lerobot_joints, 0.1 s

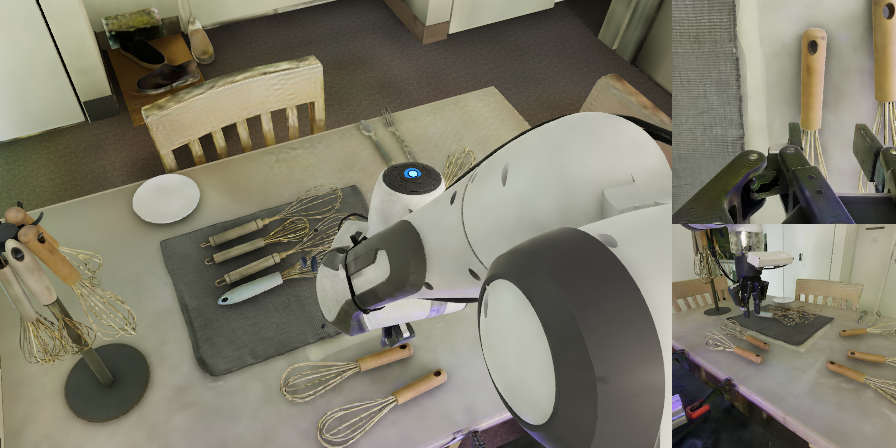R joints 16 -6 -24 -159 0 154 -97, 380 -39 122, 1 4 -100, -100 2 -1, 41. Camera -28 204 958, 59 -24 -77, -37 -93 0
{"j1.pos": 16.0, "j2.pos": -6.4, "j3.pos": -23.8, "j4.pos": -159.3, "j5.pos": -0.5, "j6.pos": 153.6, "j7.pos": -97.2, "grip.pos": 46}

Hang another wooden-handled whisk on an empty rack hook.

{"j1.pos": 16.0, "j2.pos": -3.7, "j3.pos": -24.9, "j4.pos": -159.1, "j5.pos": 1.1, "j6.pos": 155.6, "j7.pos": -100.6, "grip.pos": 46}
